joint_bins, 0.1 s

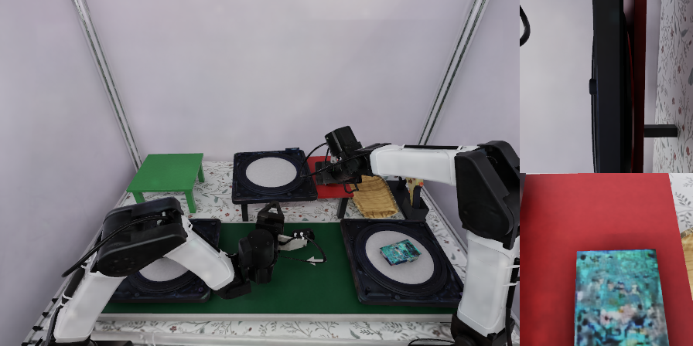R joints 28 109 81 -21 18 19, 470 -207 147, 71 2 -71, 4 -100 0, 79. L joints -68 129 62 67 -57 91, 313 -21 137, 98 -20 1, 1 2 -100, 64. Camera -200 -4 667, 80 3 -60, 2 -100 -2

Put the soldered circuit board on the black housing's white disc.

128 129 128 129 128 128 230 128 128 128 128 128 128 187
